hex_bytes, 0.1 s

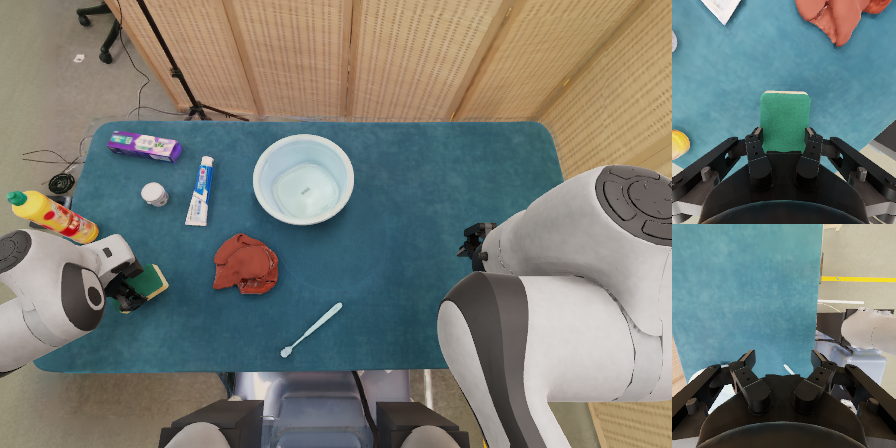R 223 536 102, 0 100 2, 0 2 -100, 85. L -457 789 131, 0 100 1, 63 0 -78, 56. Camera 850, 2 94 35, 100 -2 0

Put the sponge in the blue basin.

8008008008008008000017FD803803800800800CF2
